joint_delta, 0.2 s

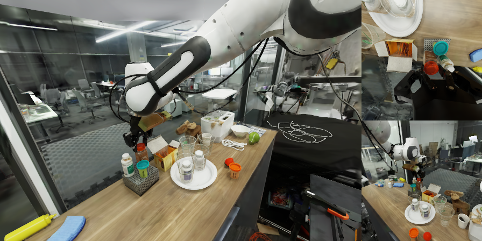R joints 4 53 11 -72 -13 135 10, 784 162 164, 18 2 -98, -13 99 0, 45. Camera 286 427 488, 64 -68 -37, -74 -67 -4

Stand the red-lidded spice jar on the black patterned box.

R502512499513499511500460
